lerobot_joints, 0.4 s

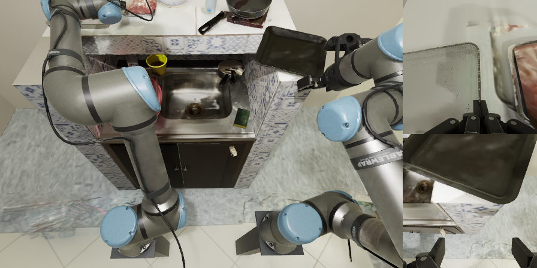R joints -72 -53 -112 -79 84 14, 367 -334 579, 48 2 -88, 3 -100 0, 88. L joints -73 -120 -57 -55 92 21, 849 402 564, 60 19 -78, 0 -97 -23, 4. Camera -116 42 1085, 53 -2 -85, -2 -100 2
{"right_j1.pos": -71.9, "right_j2.pos": -53.2, "right_j3.pos": -111.6, "right_j4.pos": -78.6, "right_j5.pos": 83.7, "right_j6.pos": 14.3, "right_grip.pos": 100, "left_j1.pos": -73.2, "left_j2.pos": -120.3, "left_j3.pos": -57.1, "left_j4.pos": -55.1, "left_j5.pos": 91.5, "left_j6.pos": 20.9, "left_grip.pos": 5}

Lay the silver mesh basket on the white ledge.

{"right_j1.pos": -71.9, "right_j2.pos": -53.2, "right_j3.pos": -111.6, "right_j4.pos": -78.6, "right_j5.pos": 83.7, "right_j6.pos": 14.3, "right_grip.pos": 100, "left_j1.pos": -73.1, "left_j2.pos": -120.1, "left_j3.pos": -57.4, "left_j4.pos": -55.0, "left_j5.pos": 91.2, "left_j6.pos": 20.9, "left_grip.pos": 30}
